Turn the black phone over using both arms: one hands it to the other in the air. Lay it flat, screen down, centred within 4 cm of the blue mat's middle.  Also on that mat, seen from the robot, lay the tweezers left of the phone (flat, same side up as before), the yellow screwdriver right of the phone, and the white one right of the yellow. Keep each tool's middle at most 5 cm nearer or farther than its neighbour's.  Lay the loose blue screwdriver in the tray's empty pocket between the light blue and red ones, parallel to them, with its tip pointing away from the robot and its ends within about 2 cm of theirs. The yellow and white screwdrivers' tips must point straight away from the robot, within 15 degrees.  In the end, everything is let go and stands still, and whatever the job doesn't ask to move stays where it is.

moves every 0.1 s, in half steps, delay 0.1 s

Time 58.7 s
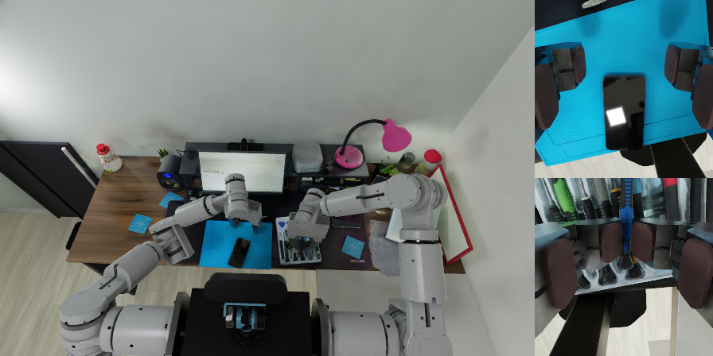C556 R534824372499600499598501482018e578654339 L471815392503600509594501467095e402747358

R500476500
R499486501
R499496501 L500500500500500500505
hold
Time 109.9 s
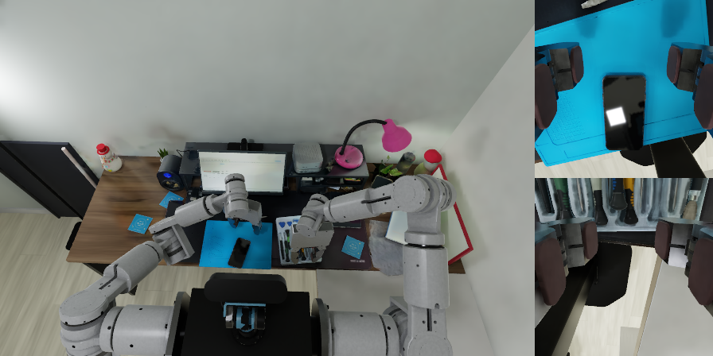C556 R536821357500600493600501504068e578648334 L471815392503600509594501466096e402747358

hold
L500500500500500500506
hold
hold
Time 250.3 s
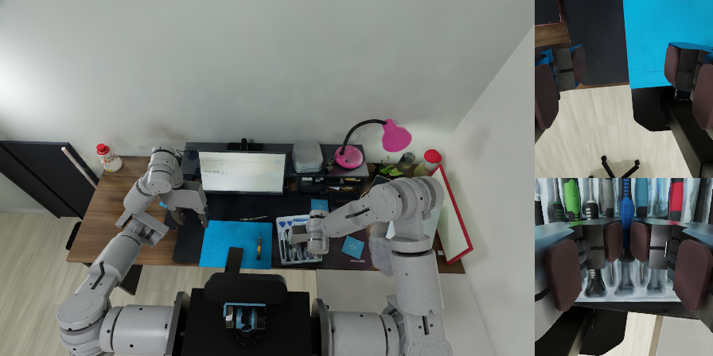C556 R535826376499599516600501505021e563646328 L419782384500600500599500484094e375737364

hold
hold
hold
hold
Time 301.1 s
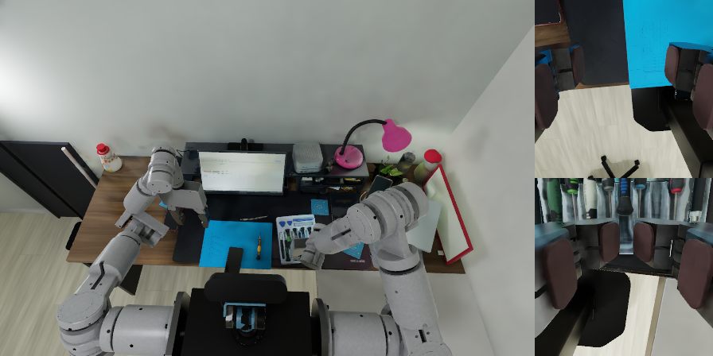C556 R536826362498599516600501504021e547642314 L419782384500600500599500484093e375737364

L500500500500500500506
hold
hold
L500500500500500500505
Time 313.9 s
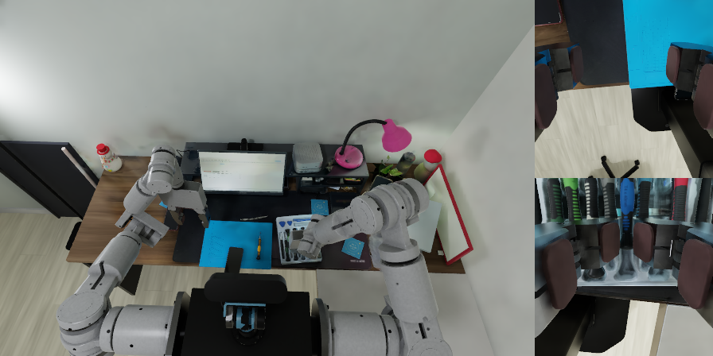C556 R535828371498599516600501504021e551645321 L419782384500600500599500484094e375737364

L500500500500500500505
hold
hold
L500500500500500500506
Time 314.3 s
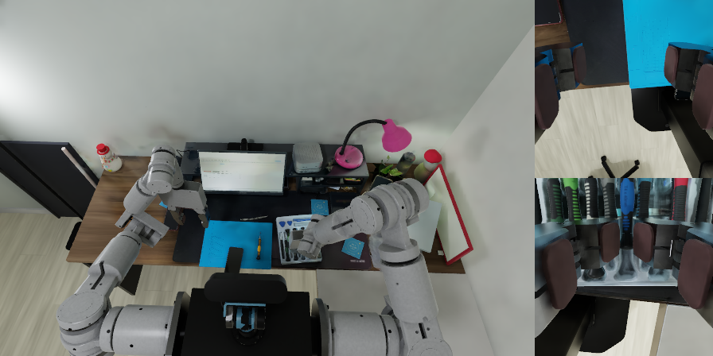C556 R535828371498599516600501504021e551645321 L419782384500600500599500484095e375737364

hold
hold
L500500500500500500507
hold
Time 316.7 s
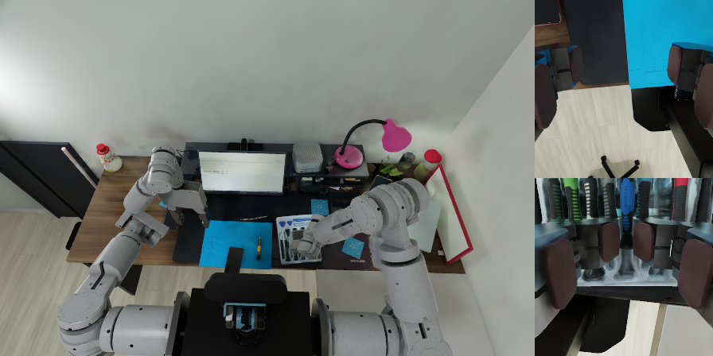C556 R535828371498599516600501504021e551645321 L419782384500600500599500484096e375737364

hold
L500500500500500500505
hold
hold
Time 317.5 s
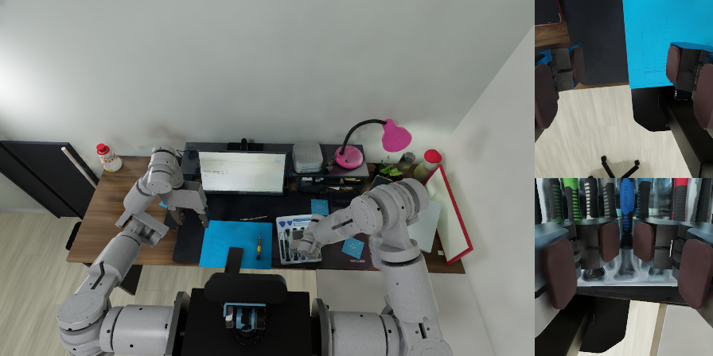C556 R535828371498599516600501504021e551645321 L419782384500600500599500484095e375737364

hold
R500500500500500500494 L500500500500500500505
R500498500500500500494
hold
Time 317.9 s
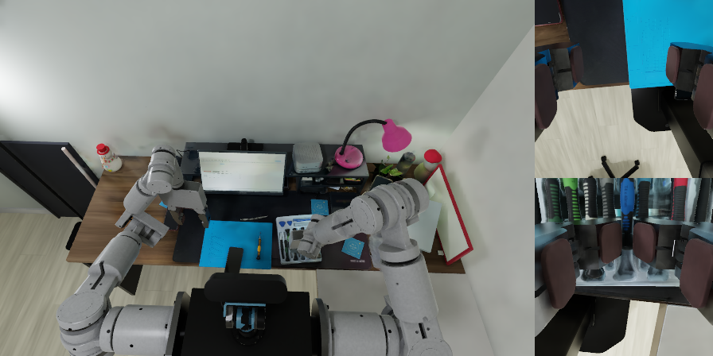C556 R535828371498599516600501504016e551645321 L419782384500600500599500484094e375737364

L500500500500500500505
hold
hold
L500500500500500500507
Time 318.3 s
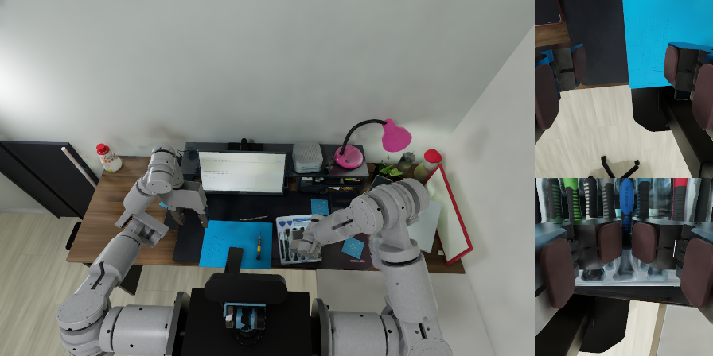C556 R535828371498599516600501504015e551645321 L419782384500600500599500484094e375737364

hold
R500498500
L500500500500500500506
hold
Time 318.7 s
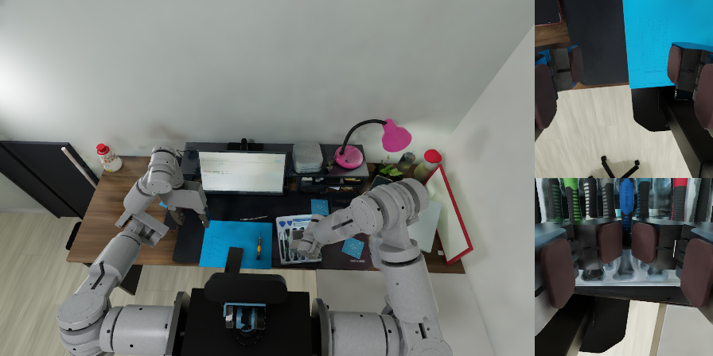C556 R535828371498599516600501504015e551645321 L419782384500600500599500484096e375737364

hold
L500500500500500500505
hold
hold
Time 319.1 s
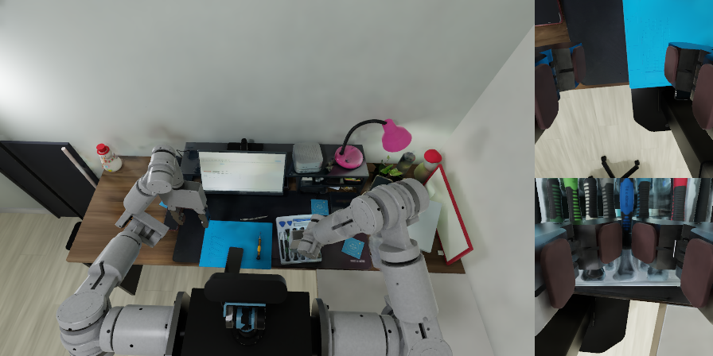C556 R535828371498599516600501504015e551645321 L419782384500600500599500484093e375737364

hold
hold
hold
hold
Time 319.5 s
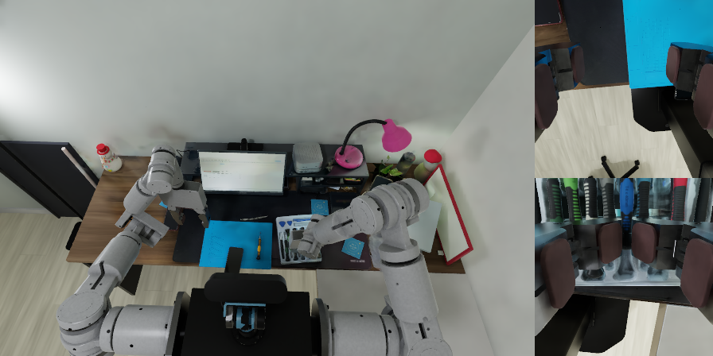C556 R535828371498599516600501504015e551645321 L419782384500600500599500484096e375737364

hold
L500498500500500500505
hold
hold
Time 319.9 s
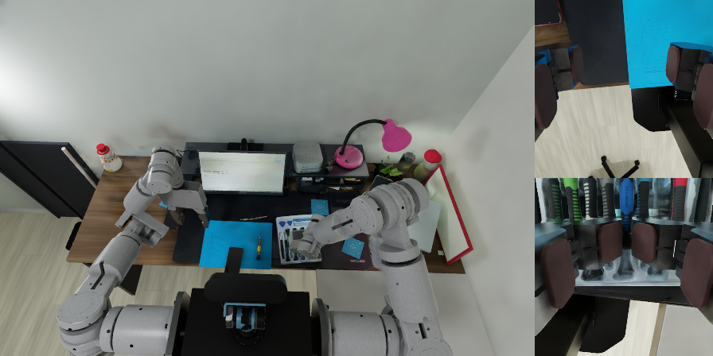C556 R535828371498599516600501504015e551645321 L419782384500600500599500484094e375737364

L500500500500500500505
hold
hold
L500500500500500500507
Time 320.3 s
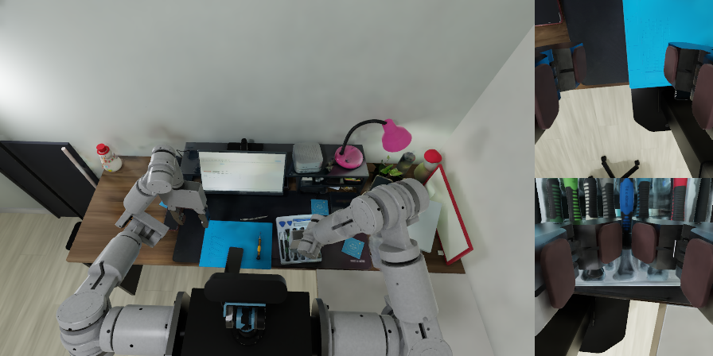C556 R535828371498599516600501504015e551645321 L419782384500600500599500484094e375737364

hold
hold
L500500500500500500506
hold
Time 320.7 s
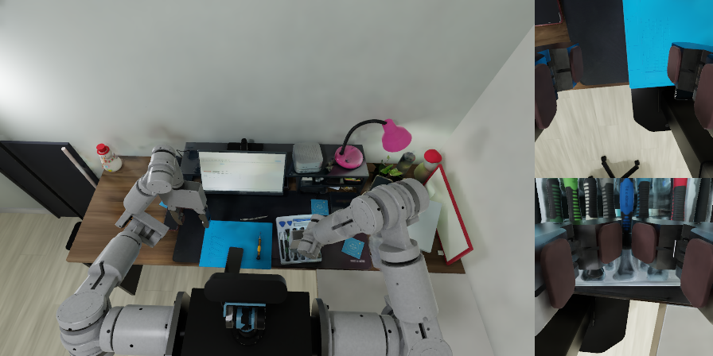C556 R535828371498599516600501504015e551645321 L419782384500600500599500484096e375737364

hold
L500500500500500500505
hold
hold
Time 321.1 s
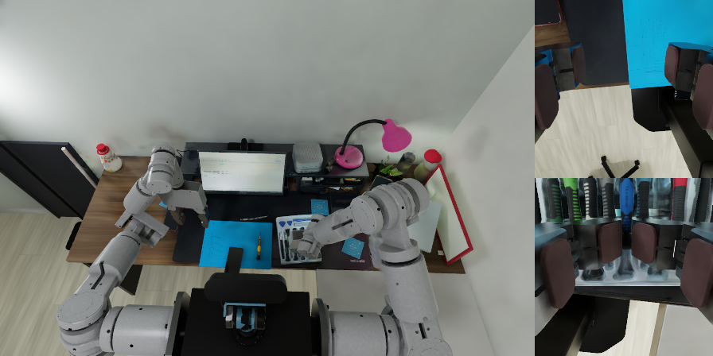C556 R535828371498599516600501504015e551645321 L419782384500600500599500484093e375737364

hold
hold
hold
hold
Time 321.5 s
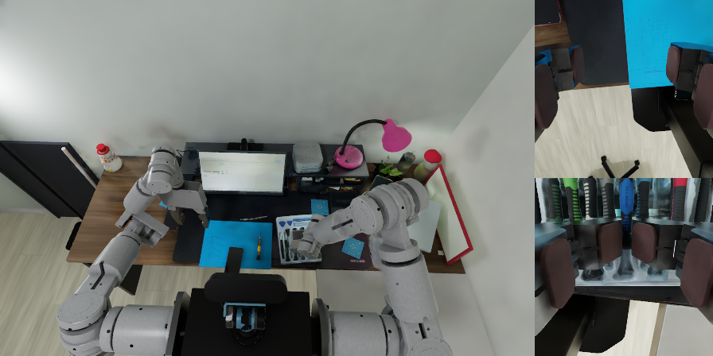C556 R535828371498599516600501504015e551645321 L419782384500600500599500484096e375737364

hold
L500500500500500500505
hold
hold
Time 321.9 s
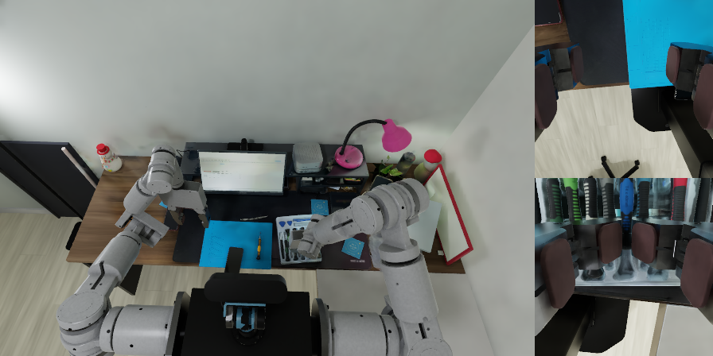C556 R535828371498599516600501504015e551645321 L419782384500600500599500484094e375737364

L500500500500500500505
hold
hold
L500500500500500500507
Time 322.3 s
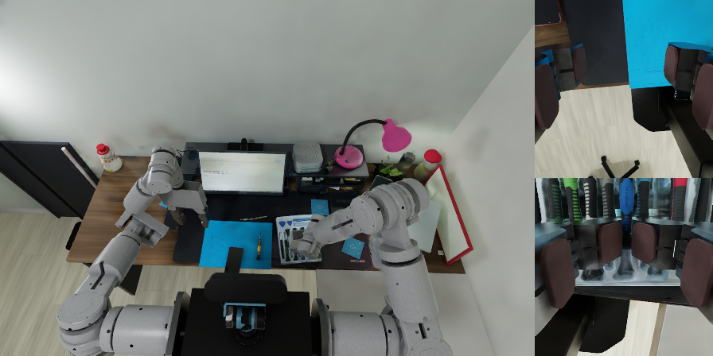C556 R535828371498599516600501504015e551645321 L419782384500600500599500484094e375737364

hold
hold
L500500500500500500506
hold
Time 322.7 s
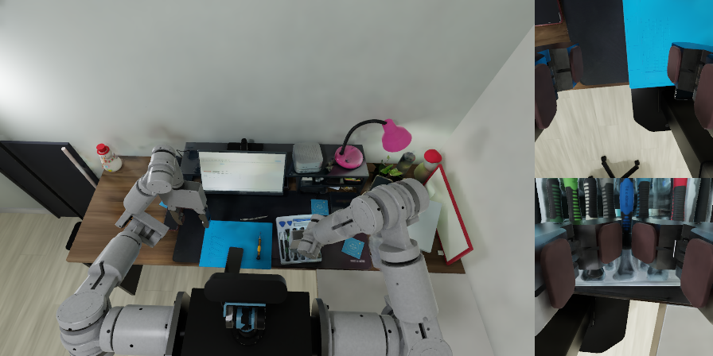C556 R535828371498599516600501504015e551645321 L419782384500600500599500484096e375737364

hold
hold
hold
hold
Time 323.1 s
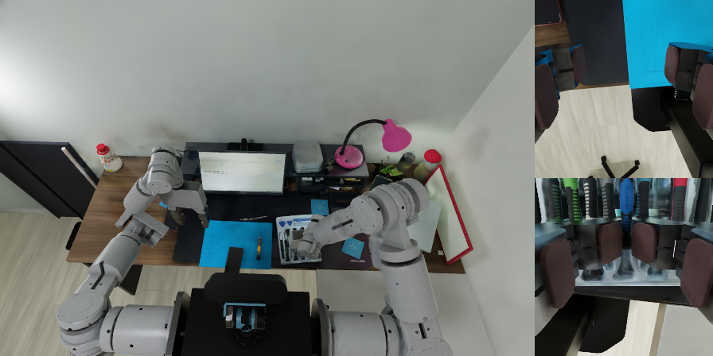C556 R535828371498599516600501504015e551645321 L419782384500600500599500484094e375737364

hold
hold
hold
hold
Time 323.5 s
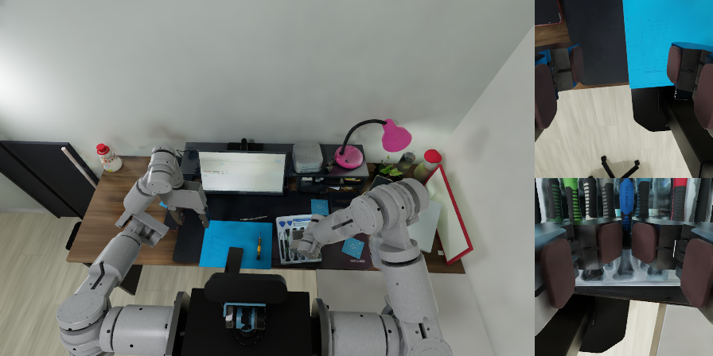C556 R535828371498599516600501504015e551645321 L419782384500600500599500484097e375737364

hold
L500500500500500500505
hold
hold
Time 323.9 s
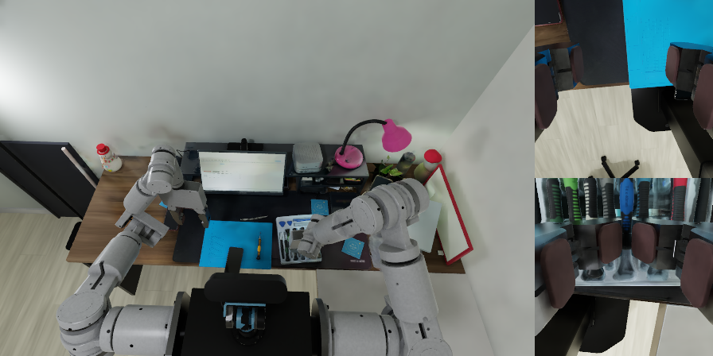C556 R535828371498599516600501504015e551645321 L419782384500600500599500484094e375737364

L500500500500500500506
hold
hold
L500500500500500500507
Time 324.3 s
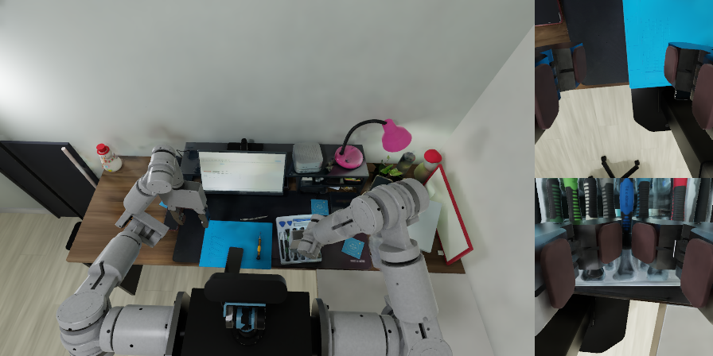C556 R535828371498599516600501504015e551645321 L419782384500600500599500484094e375737364

hold
hold
L500500500500500500505
hold
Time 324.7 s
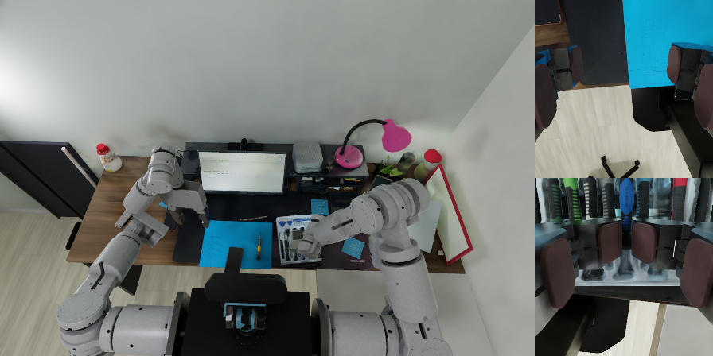C556 R535828371498599516600501504015e551645321 L419782384500600500599500484095e375737364

hold
L500500500500500500505
hold
hold
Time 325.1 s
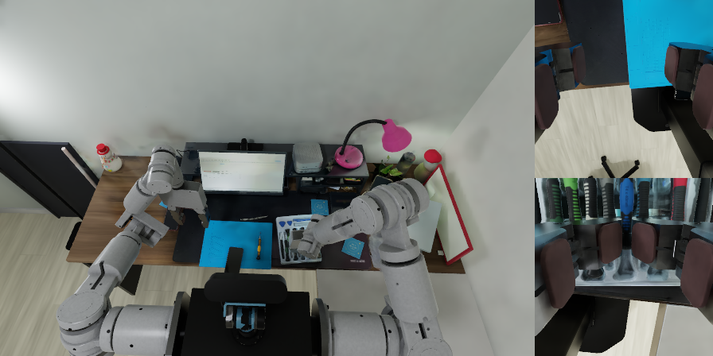C556 R535828371498599516600501504015e551645321 L419782384500600500599500484094e375737364

hold
hold
hold
hold
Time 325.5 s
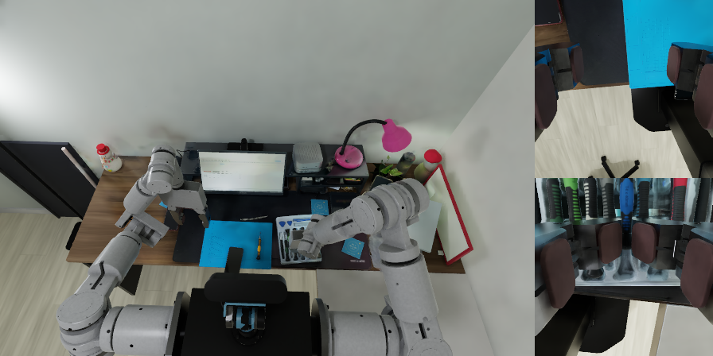C556 R535828371498599516600501504015e551645321 L419782384500600500599500484097e375737364

hold
L500500500500500500505
hold
hold
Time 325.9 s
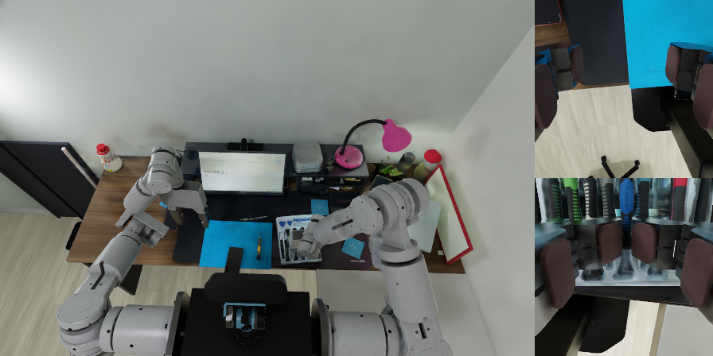C556 R535828371498599516600501504015e551645321 L419782384500600500599500484094e375737364

L499500501500500500506
hold
hold
L500500500500500500507
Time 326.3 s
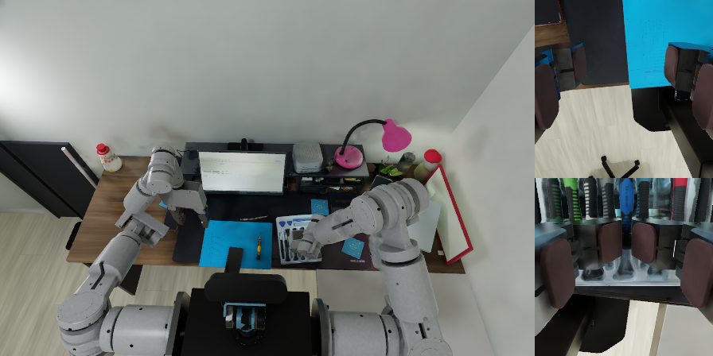C556 R535828371498599516600501504015e551645321 L419782384500600500599500484095e375737364

hold
hold
L500500500500500500505
hold
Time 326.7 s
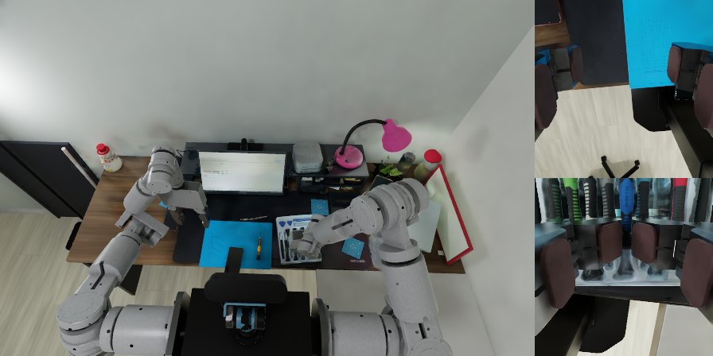C556 R535828371498599516600501504015e551645321 L419782384500600500599500484095e375737364

R500500497
R500500494 L500500500500500500505
R501500496
R501500496
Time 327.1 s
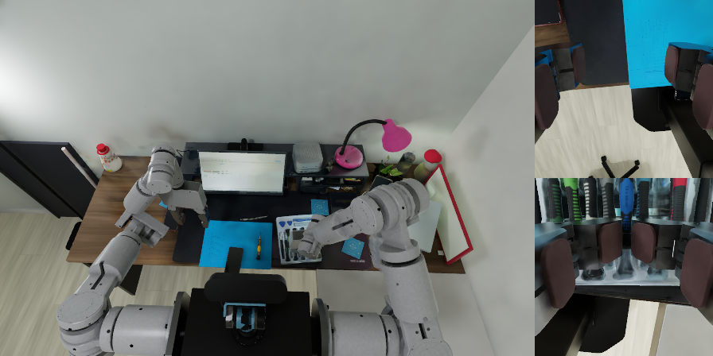C556 R535827370498599516600501504015e551645320 L419782384500600500599500484094e375737364

R500500494
R500500494
hold
R500500497
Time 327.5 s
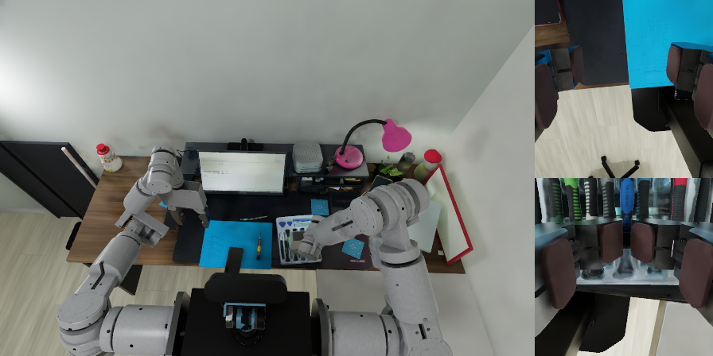C556 R535827370498599516600501505015e550644320 L419782384500600500599500484096e375737364

R500500494
R500500494 L500500500500500500505
R501500496
R500500497
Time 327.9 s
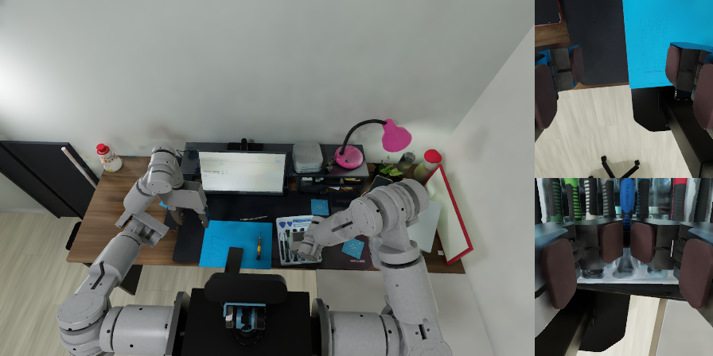C556 R535827369498599516600501505015e550644319 L419782384500600500599500484093e375737364

R500500494 L500500500500500500506
R500500494
hold
L500500500500500500506
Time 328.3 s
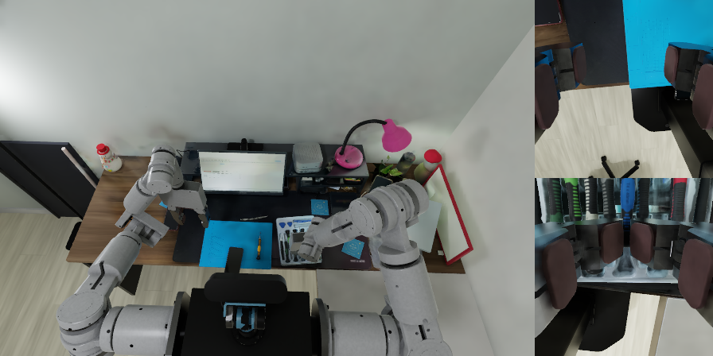C556 R535827368498599516600501505015e550644319 L419782384500600500599500484095e375737364

hold
hold
L500500500500500500507
hold
